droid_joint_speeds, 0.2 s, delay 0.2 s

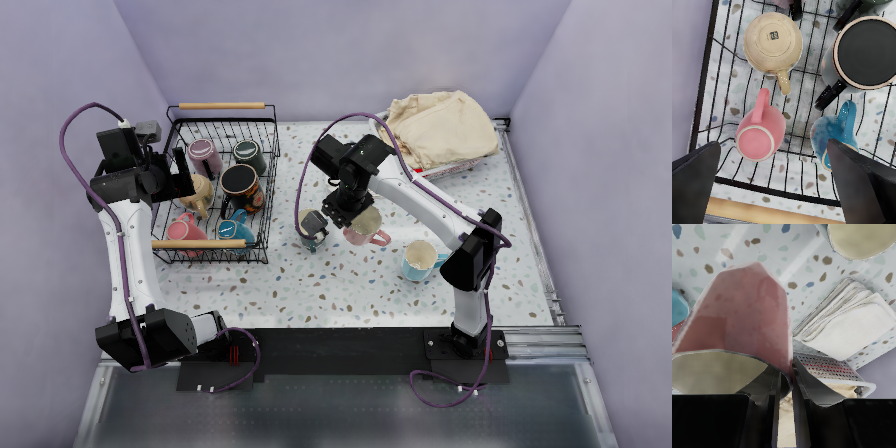R joints 50 110 116 -87 -1 -83, 272 -31 209, 9 14 -99, 72 67 16, 10. L joints 17 71 81 -57 3 3, 296 388 269, 67 15 -72, 22 -98 0, 85. Camera -183 2 957, 49 1 -87, -1 -100 -1

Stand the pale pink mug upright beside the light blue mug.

[0.21, -0.10, -0.41, 0.17, 0.06, -0.49, 1.00, 0.00, 0.00, 0.00, 0.00, 0.00, 0.00, 0.00]
